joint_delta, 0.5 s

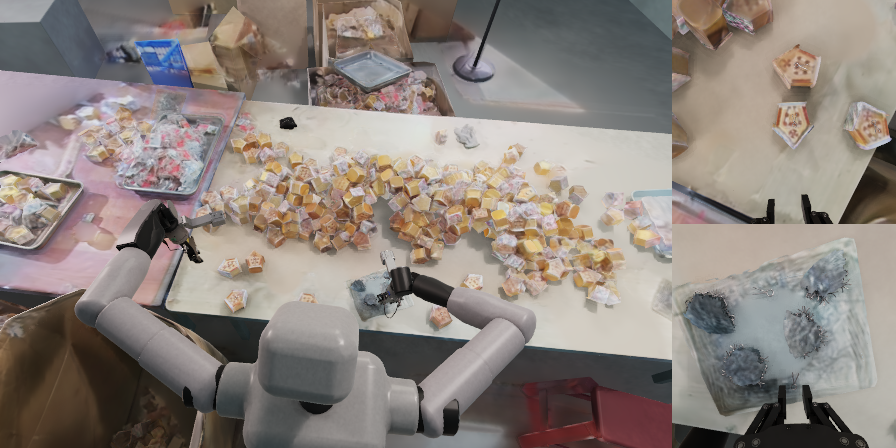R joints 81 48 -114 -98 134 35 -47, 400 -193 37, 12 3 -99, 19 -98 -1, 17. L joints -102 63 127 -64 -33 20 -66, 456 482 146, 5 -10 -99, -88 -48 1, 29. Camera -116 -28 1276, 56 3 -83, 9 -100 2

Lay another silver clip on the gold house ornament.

R489493502509515474484500 L500500500500500500500501
